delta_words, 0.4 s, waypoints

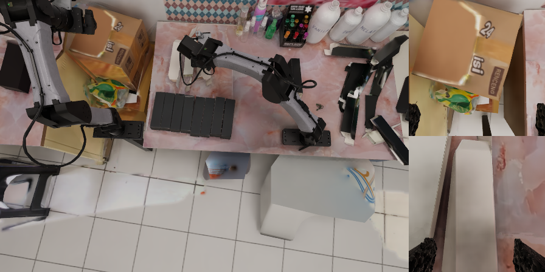R -2 918 529, 2 84 54, 100 -3 1, 63. L -401 658 498, 1 87 50, 100 2 -5, 94. Camera 987, 0 98 19, 100 0 0

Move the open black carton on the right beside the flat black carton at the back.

R right 178 up 49 near 27 tipnear 1 cw 30 tipleft 1 open 13 L right 0
